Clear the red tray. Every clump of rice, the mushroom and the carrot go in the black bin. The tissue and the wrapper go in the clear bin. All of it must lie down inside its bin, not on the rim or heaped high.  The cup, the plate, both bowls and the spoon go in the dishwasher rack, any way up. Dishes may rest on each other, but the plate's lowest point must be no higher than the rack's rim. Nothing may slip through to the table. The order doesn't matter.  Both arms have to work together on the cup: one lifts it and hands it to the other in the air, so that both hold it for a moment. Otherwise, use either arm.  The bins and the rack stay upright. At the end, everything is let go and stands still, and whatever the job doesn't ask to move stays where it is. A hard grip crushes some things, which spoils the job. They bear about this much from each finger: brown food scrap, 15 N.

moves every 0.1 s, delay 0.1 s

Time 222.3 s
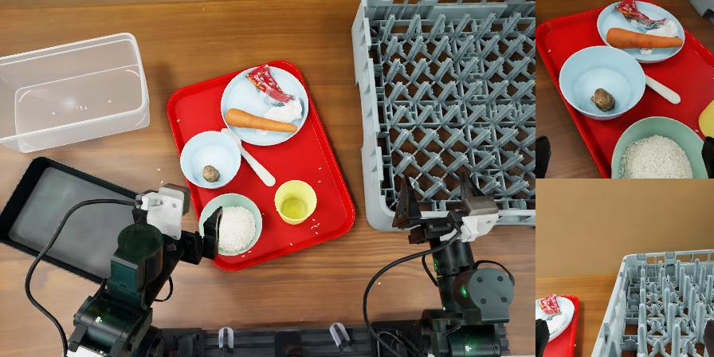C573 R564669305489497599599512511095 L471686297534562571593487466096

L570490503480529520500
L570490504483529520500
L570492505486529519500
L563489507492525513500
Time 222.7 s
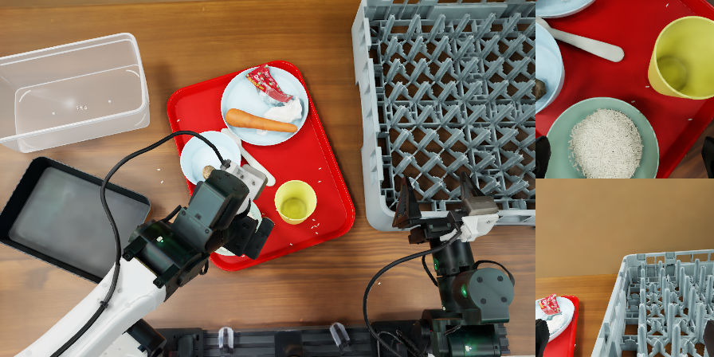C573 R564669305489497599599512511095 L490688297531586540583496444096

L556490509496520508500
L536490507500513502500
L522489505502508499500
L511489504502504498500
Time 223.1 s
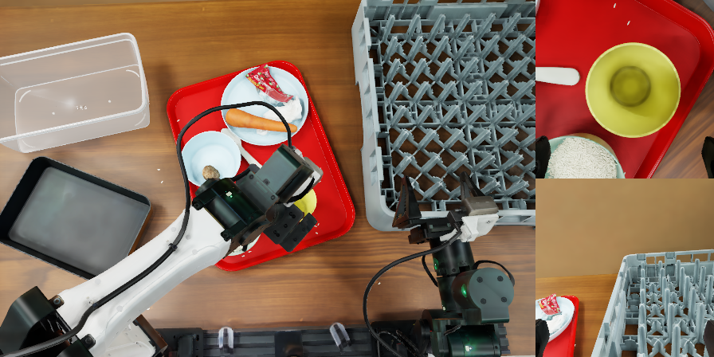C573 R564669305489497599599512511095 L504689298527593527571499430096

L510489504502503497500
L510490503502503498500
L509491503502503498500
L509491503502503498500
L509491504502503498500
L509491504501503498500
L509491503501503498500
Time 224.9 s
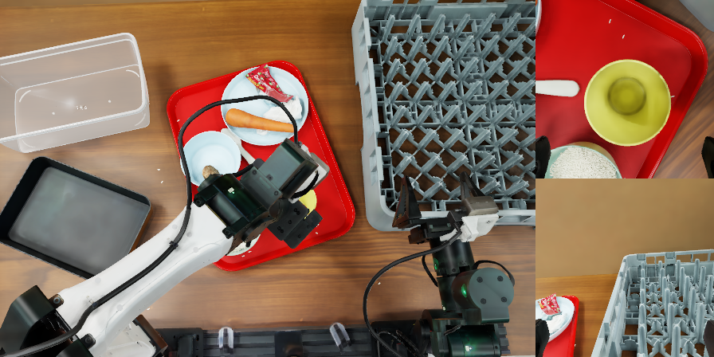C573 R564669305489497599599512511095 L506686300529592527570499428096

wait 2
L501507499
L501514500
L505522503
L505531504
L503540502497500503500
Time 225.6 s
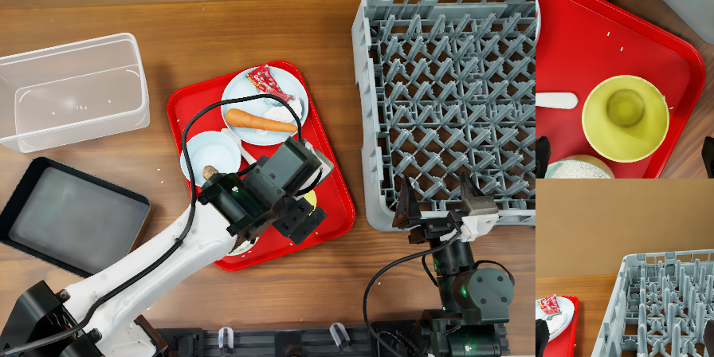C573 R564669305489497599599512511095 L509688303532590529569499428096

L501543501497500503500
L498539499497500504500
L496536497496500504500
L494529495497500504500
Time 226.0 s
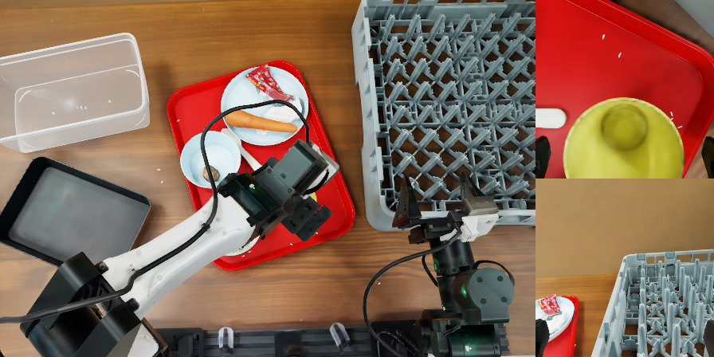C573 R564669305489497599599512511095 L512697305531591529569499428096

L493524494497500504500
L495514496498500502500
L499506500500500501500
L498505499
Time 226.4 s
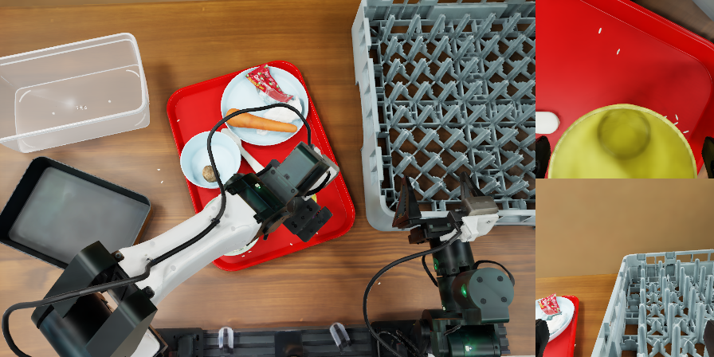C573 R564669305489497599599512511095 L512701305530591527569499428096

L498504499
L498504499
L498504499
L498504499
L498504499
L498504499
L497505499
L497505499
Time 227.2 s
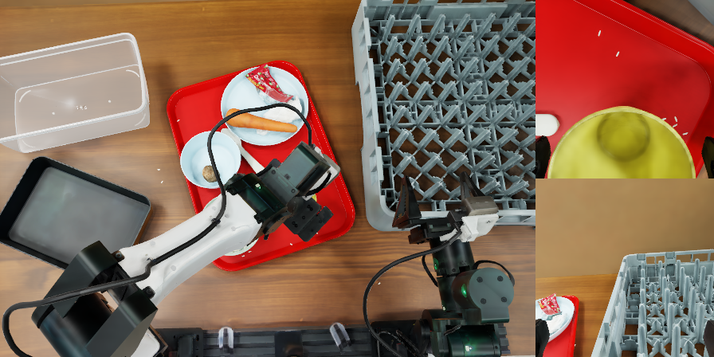C573 R564669305489497599599512511095 L512701305531591528569499428096

L496505498
L496504498
L496504498
L497504498
L496504498
L496504498
L497504498
L497504498
L496504498
L497504498
L497504498
L497504498
L497504498
L497504498
L497504498
L497504498
L498503499
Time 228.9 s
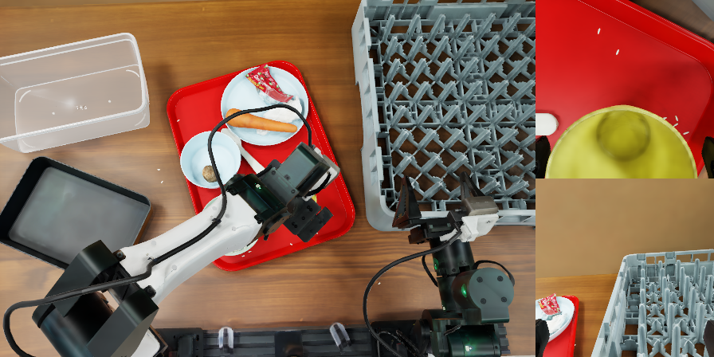C573 R564669305489497599599512511095 L512702305530591527569499428096

hold
hold
hold
L500500500500500500460
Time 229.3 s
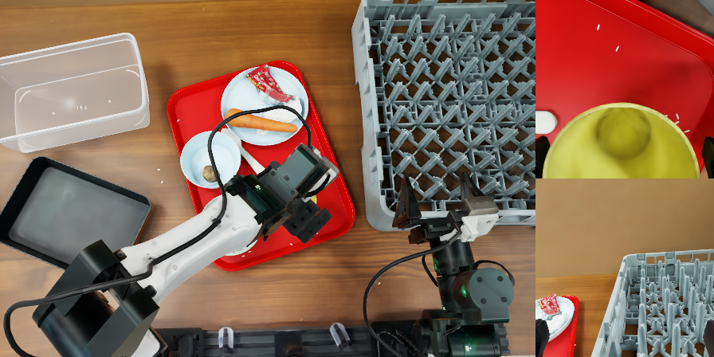C573 R564669305489497599599512511095 L512702304530592527569499428096

L500500500500500500460
L499500500500500500460
L499500500500500500460
L499498500500500499460
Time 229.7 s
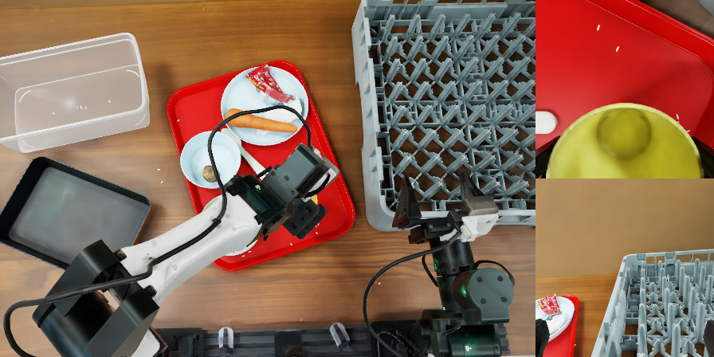C573 R564669305489497599599512511095 L512702304530592527569499428076

R499500500 L499496500
R493500500499496497500 L499487499
R487500500497493495500 L498478500501499498490
R474499499495485491500 L499467500500498496490
R461493498495477487500 L502456501500497494490
R449482494497469485500 L507445506497491486490
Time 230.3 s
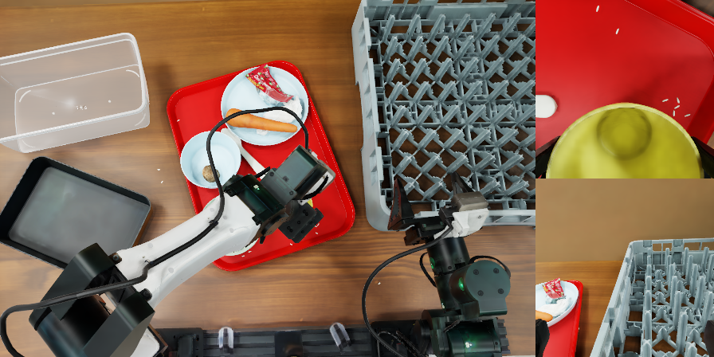C573 R559673305480507598598507520095 L509701301525594522569499428076

R441480491498464483500 L510436510494486479490
R439480488499460484500 L506437512487477472490
R439480487501458485500 L502440512481472468490
R442479486503457487500 L500442511476469465490
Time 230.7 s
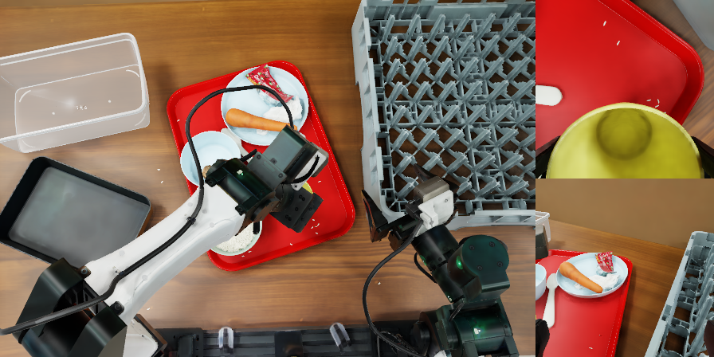C573 R543671304449521583585497553095 L508689304538591518579478444066

R444479485504456490500 L500441509474469463460
R452479489505460494500 L499442507472470462460
R457479492506463497500 L497442506470471462460
R463481499507472499500 L495446504471474465490
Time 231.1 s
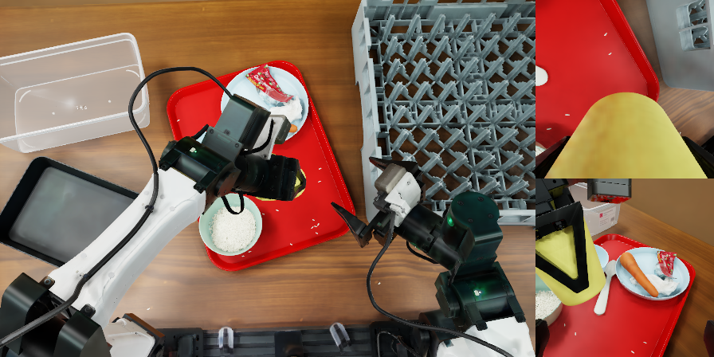C573 R529670303424530558559494581095 L504679308560579512580442484067

R466481504508479501500 L494450502471477467490
R469487508507487501500 L494456501478482473490
R470489510506493502500 L493461501484487478490
R472492510504496501500 L498471502491493485490
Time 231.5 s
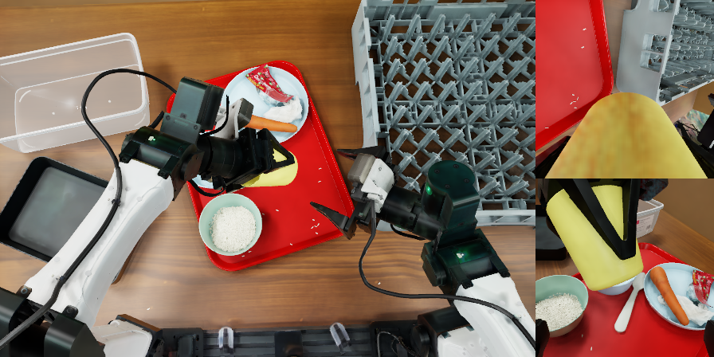C573 R519670306415528544543491590095 L500671311576565511563424518067

R476495511 L501479504495496490490
R480495512 L503483503498498493490
R482494512501502502500 L502484503499499495490
R486493510501501501500 L501485503500499496490
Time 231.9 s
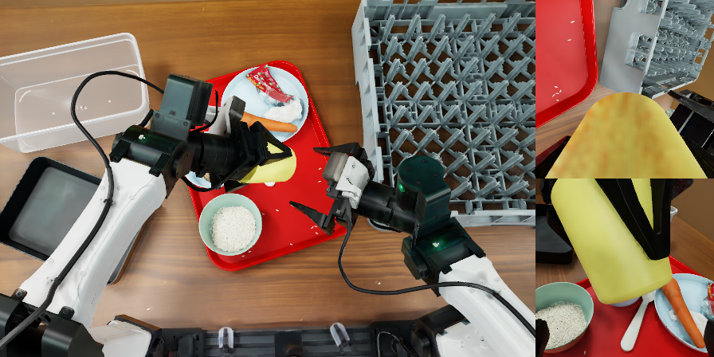C573 R512673307414529542541491591095 L500669311578561510558422523067

R489493508 L501486503501499496490
R492489507 L501486503501499496490
R494487506502501502500 L501486503501500496490
R496486506502501502500 L501486503501500496490
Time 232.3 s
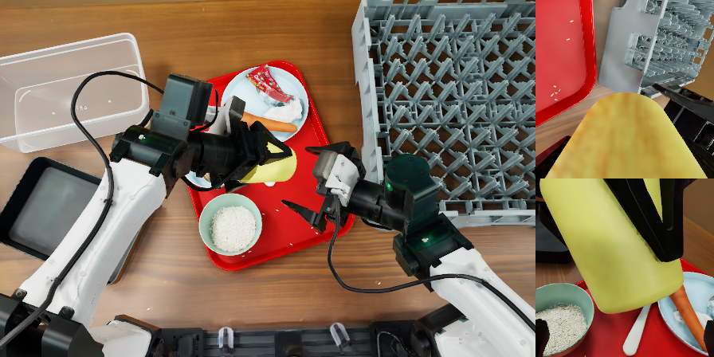C573 R510675308414531541541492591095 L500669311579561510558422523067

R496485505503500502500 L501486503501500496490
R496486505503500502500 L500486503501500496490
R496487505503500502500 L500486503501500497490
R496487505503500502500 L500486503501500497490
R496486505503500502500 L500486503501500497490
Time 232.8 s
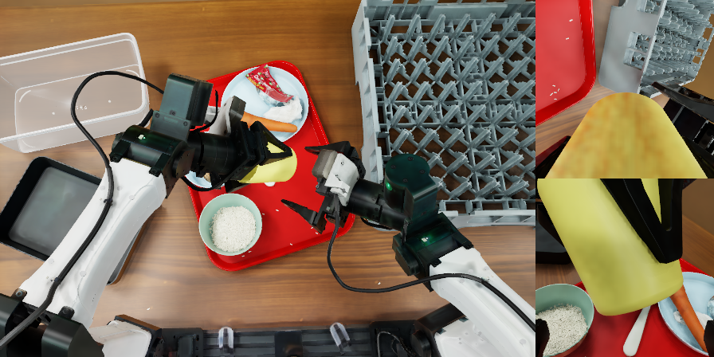C573 R510674308414530542541492591095 L500669311579561510558422524066

R496486505503500502500 L501486504501500497490
R496486505503501502500 L501486504502500497490
R496486505503501502500 L501485504502500496490
R496486505503500502500 L500485504502500496490
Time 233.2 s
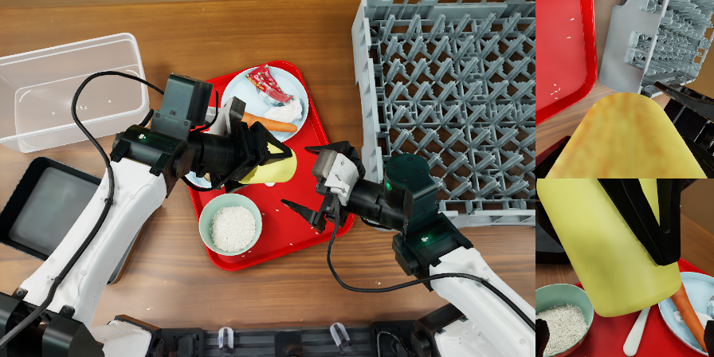C573 R510674308414531542541492591095 L500670311579561509558422524066

R496486504503500502500 L500485504502500496490
R496486504503500502500 L500485504502500496490
R497486505503500502500 L501485504502500497490
R497486505503500502500 L501485504502500497490
R497486505503500502500 L501486504502500497490
R497486505503500502500 L501487503502500497490
R497486505503500502500 L500487503502500497490
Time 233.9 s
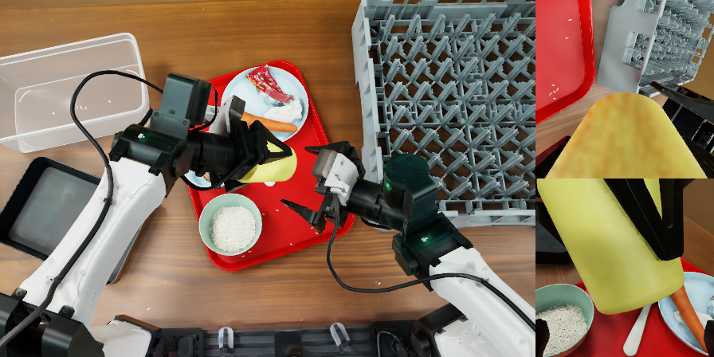C573 R509674308414530542541492591095 L501669311579560510557421524066

R497489504 L500488503501499497490
R498494502 L500488503502499497490
R499497500 L501488503
R499498500 L501488502
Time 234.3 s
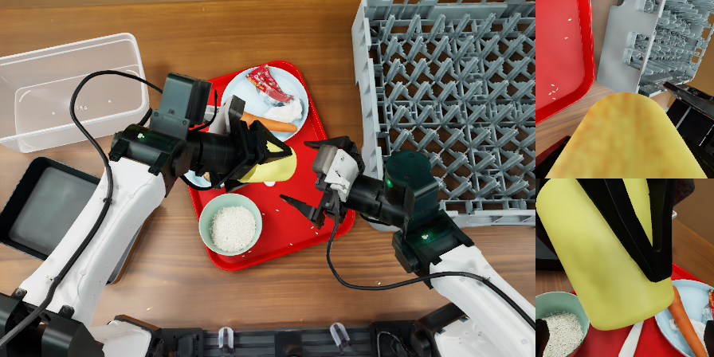C573 R509672309414528542542491590095 L501669312579560510557421524066

R499498500 L500489502
R499498500 L500489502
R499498500500500500460 L500489502
R499498500500500500460 L500489502
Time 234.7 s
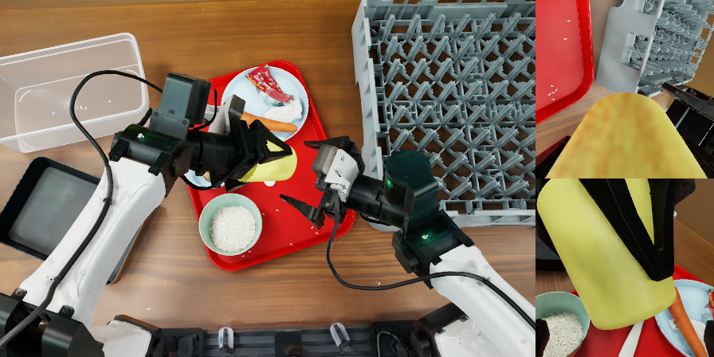C573 R509671309414528542542491590074 L501669312579560510557421524066

R499498500501500500460 L500489502
R499499500500500500460 L500489502
R499499500500500500460 L500489502
R500499501500501500475 L501490499
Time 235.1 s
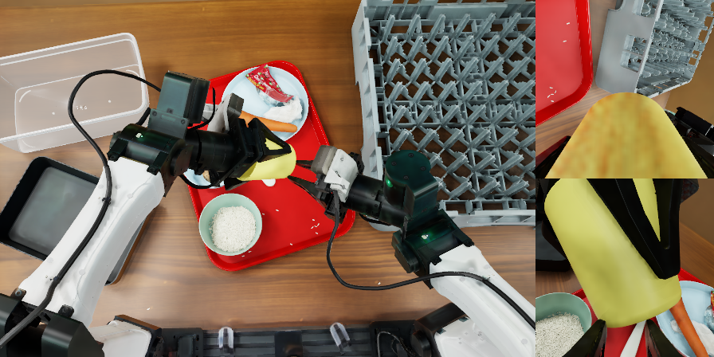C573 R508671309413528541541491591008 L500668313580559512556421524066

R500499501501501500492 L503492497
R500498501 L503493497
L502493497
L502493497
L503493497
L503493497
L502493497
L502493497
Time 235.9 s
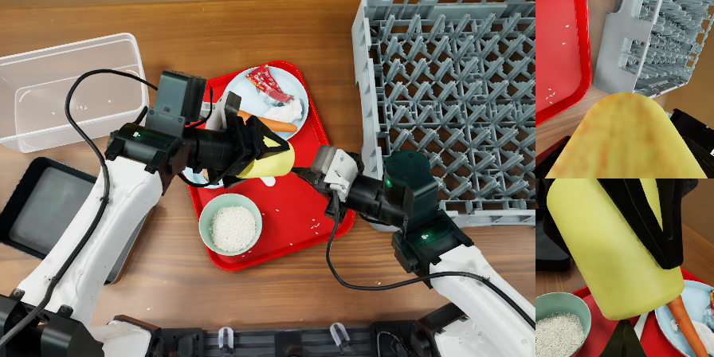C573 R509671309414528542541491591000 L500668313580559512555420525066

L502493497
L502493497
L503493497
L502493497
L502494497
L502495497
L502495497
L502495497
L502495497
L502495497
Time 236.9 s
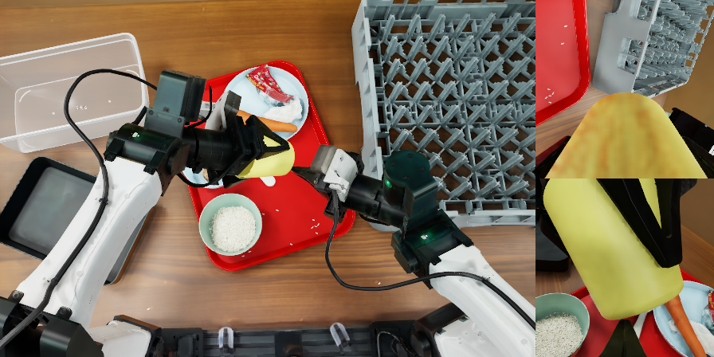C573 R509671309414528543542491590000 L500667313580559512555420524066

L502496498
L502497500
L501499500
hold
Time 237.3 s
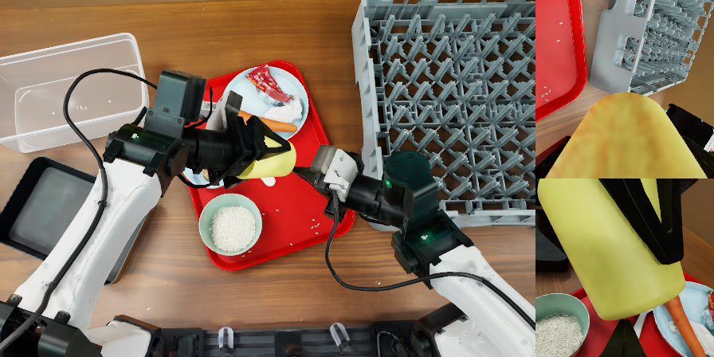C573 R509671309414528543542490590000 L500666312581558512554419523066

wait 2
R505501495500499500540
R509502490501498500540
R512503488501495500540
R514511487499493499540
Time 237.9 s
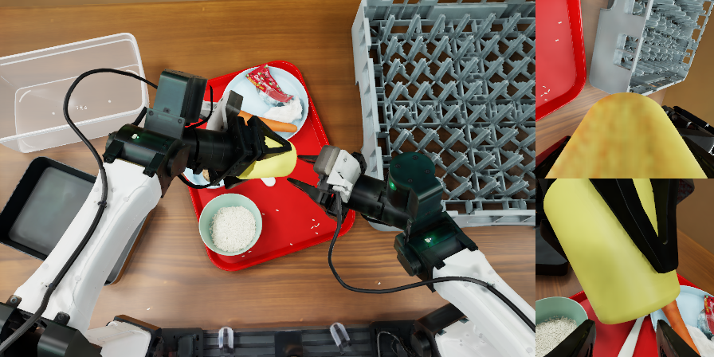C573 R510668309414525543542489590043 L500666312581558512554419523066

R510516488498490498540 L500503499501502501490
R505513487498486499527 L501504497501504501490
R503508485500484500512 L502507492503508500490
R501503486501483501500 L504509489505511499490
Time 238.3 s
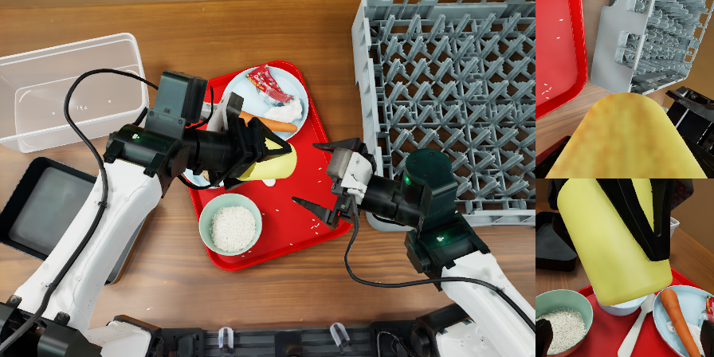C573 R513669306410526536534489593094 L501666311581558510555419521066

R501495487503483502500 L505509486508514499490
R502492488504483503500 L506511484508516498490
R501492490505485503500 L506512482509517498490
R500493492505487504500 L506513481509517498490
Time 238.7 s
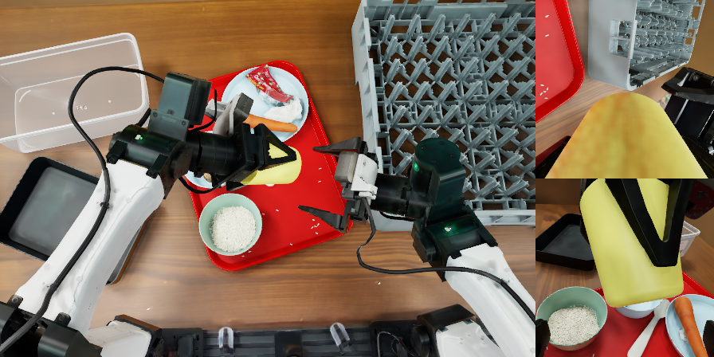C573 R514666304406523525522487597094 L503665308583555505555417505066

R495496496503491503500 L505515481508517498490
R492500501502494502500 L504516482507515498490
R487502504501497501500 L503516485505512498490
R482505504 L502516487502510499490
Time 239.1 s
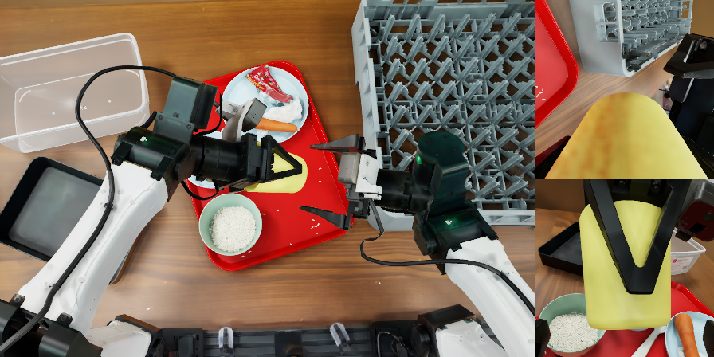C573 R513664304404519520517482597094 L505665305585553499553416491066

R481508504496499500500 L501511492501507499490
R481510506495501499500 L501507497501504499490
R484510504494501499500 L501507499
R486510503495501498500 L501508499
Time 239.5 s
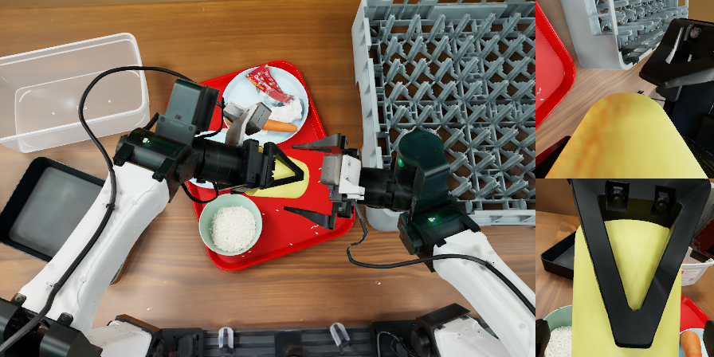C573 R505664304403518517513481597094 L505665303586552496551415485066

R492509504495502498500 L501508499
R496508505496502499500 L501508499
R499507505497502499500 L501508499
R499507504497501499500 L500508500
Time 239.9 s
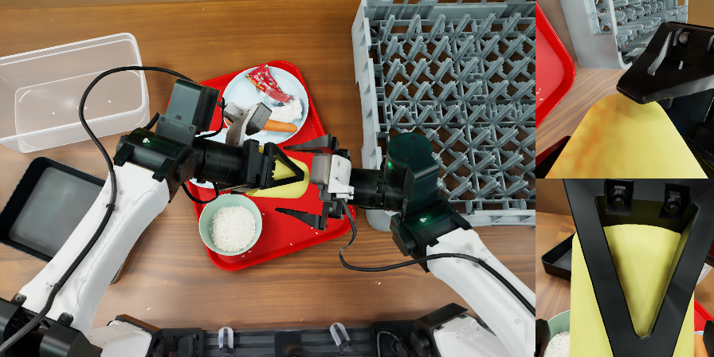C573 R504665304403518517514482597094 L505665303586552496551415485066

R499508503497501499500 L500508499
R499508503497501499500 L500508499
R499508503497500499500 L500508500
R500509503497500498500 L500509500
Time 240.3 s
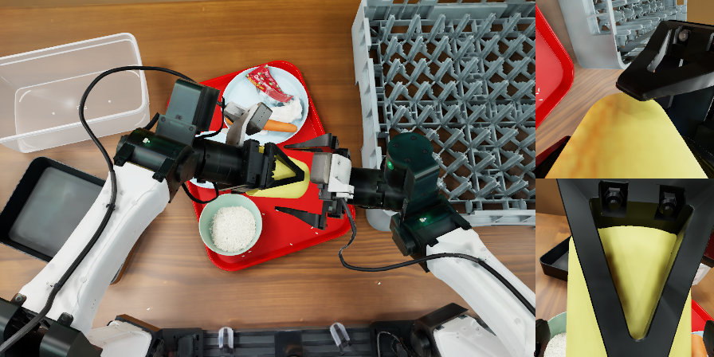C573 R504665304403518517514482597094 L505665303586551496550415484066

R500509502497500498500 L500509500
R500507502 L500509500
R500507502 L500509500
R500507502 L500509500
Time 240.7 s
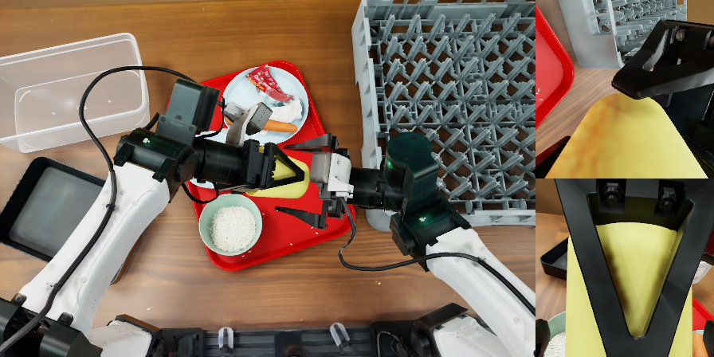C573 R504665304403519517514483598094 L505665303586551496550415484066

R500507502 L500509499
R500507502 L499507499
R500507502 L499506498
R500507502 L499505498
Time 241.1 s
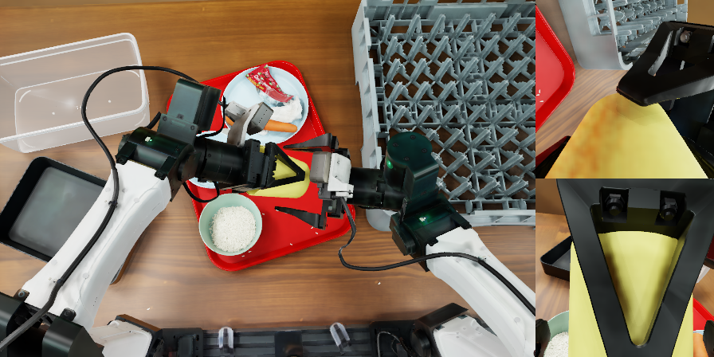C573 R504665304403519517514484598094 L506665304586551496550415483066

R500506502 L499505498
R500505502 L499505498
R500502501 L499505498
L499505498
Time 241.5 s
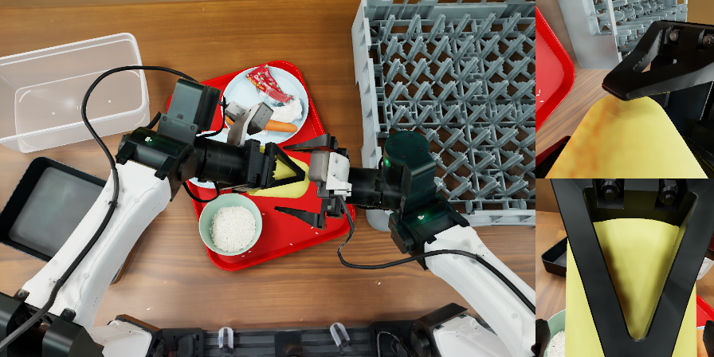C573 R503666304403520517514485598094 L506666304586551496550415484066

L499505498
L499503499
L500502500
hold
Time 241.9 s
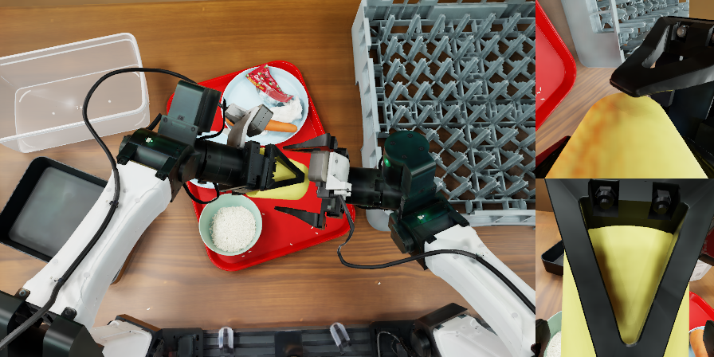C573 R503666304403520517514485598094 L505666303586551495550415484066

hold
R500501501500500500460
R500501501500500500460
R500501500500500500460
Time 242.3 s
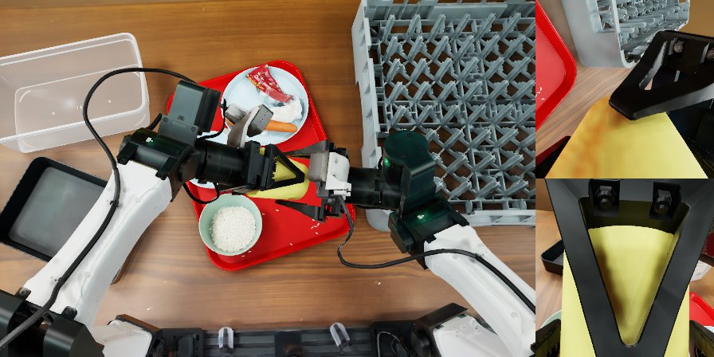C573 R503667304404520517514485598067 L505667303586552495550415485066

R500500500500500500460
R500500500500500500460
R500500500500500500460
hold
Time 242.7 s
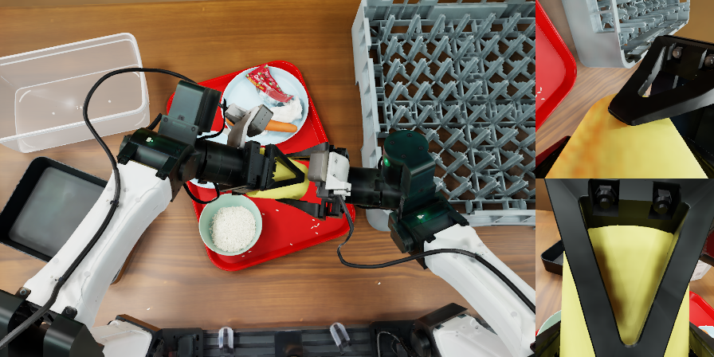C573 R503667304404520517514485598067 L505667303586552495550415485066

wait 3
L499500500500500500529
L500500500500500500529
L499501499500500500523
hold
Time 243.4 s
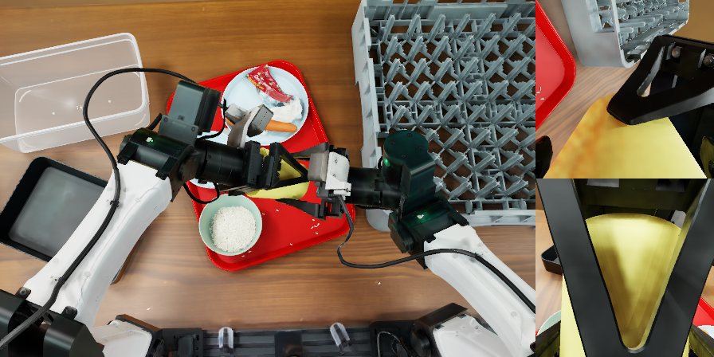C573 R503667304404520517514485598067 L506667303586551495550415485094

L496500499500501501500
L493498499
R500501499 L486493500500502502500
R501503498 L480488503
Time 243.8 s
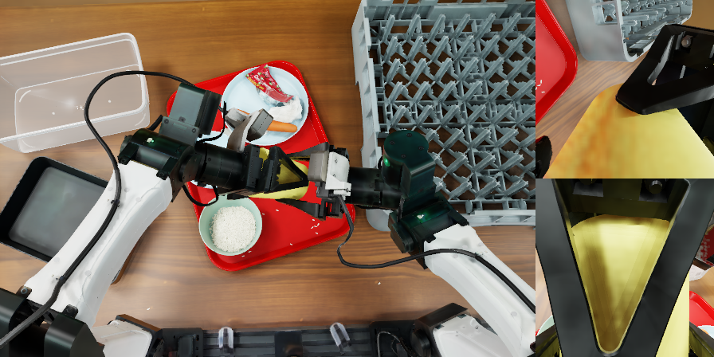C573 R503667304404520517514485598067 L504668300584553490552415489094

R505509496499500500490 L475479509505501499500
R510515495498499499490 L472472512508501498500
R518520499496501498490 L471472513507500499500
R526523504495503498490 L473473514507499500500
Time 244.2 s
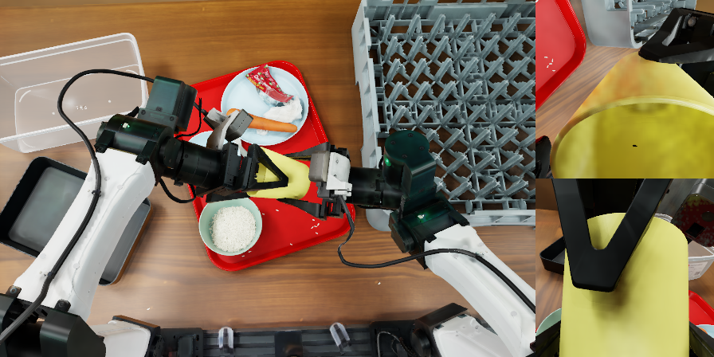C573 R506668305404521518515485598067 L495664301584553489553415493094

R534521520492509497490 L478482519502496505500
R539519532490514496490 L483490522497493510500
R544513550488521495490 L488504528490488518500
R546503563489526494490 L491514531483483524500
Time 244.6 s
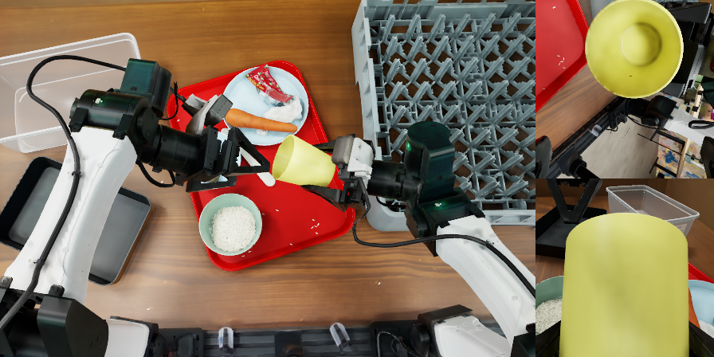C573 R518675316409529530531497595067 L490661306581558490558419499094

R550503571488530493490 L493521533480478528500
R552506573486533492490 L495525532479476530500
R554508574484535493490 L495526532480473532500
R556509574484536493490 L494525534482470533500
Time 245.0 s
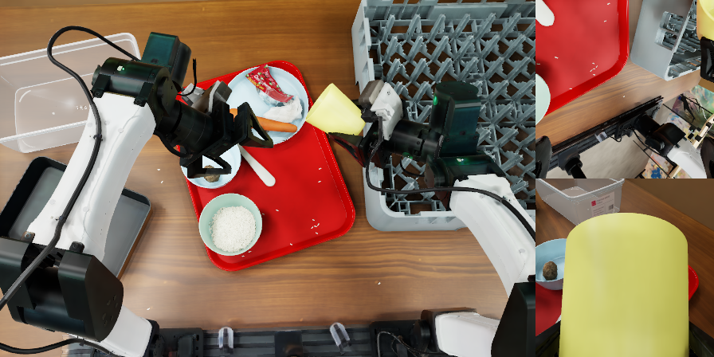C573 R533676339426543551559504581067 L490669315565575489575440528094

R558509574485537493490 L493525535485467533500
R559509574485538493490 L493525536488465533500
R559509572486538493490 L492525536491464533500
R560509571487539493490 L492525536494463533500
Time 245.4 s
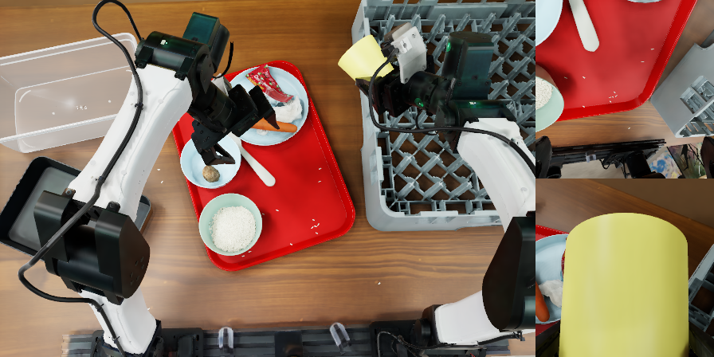C573 R547678360448556564581509558066 L492677324546588490577466554094

R559508567489539493490 L491524537498461532500
R557507563490539493490 L490523538502460532500
R549509553493536494490 L490522539506460530500
R542510545497532494490 L490522540509460530500
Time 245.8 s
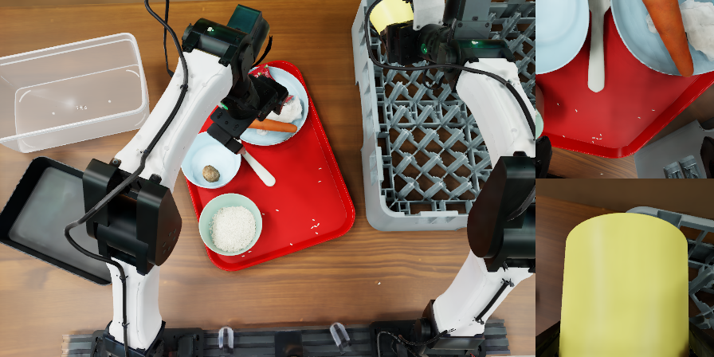C573 R563681385481569570597505522066 L494688335518598496559493581094

R530517530498524496490 L491520537512462527500
R521523520498518497490 L492518535514464525500
R511528507497511499490 L493512529513471519500
R504528500497506500490 L495507524512478515500
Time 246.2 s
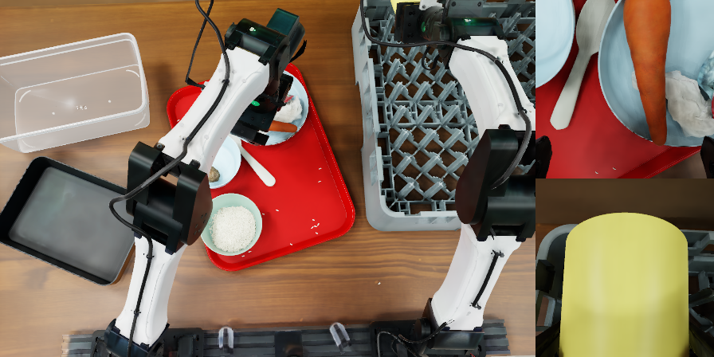C573 R571687392497572570600501503066 L495697344495600505532497595094

R500514500499504500490 L493500517510485510500
R499507500500503501490 L492495512508491507500
R499507500 L492492510506494505500
R498507500 L493492508505496505500
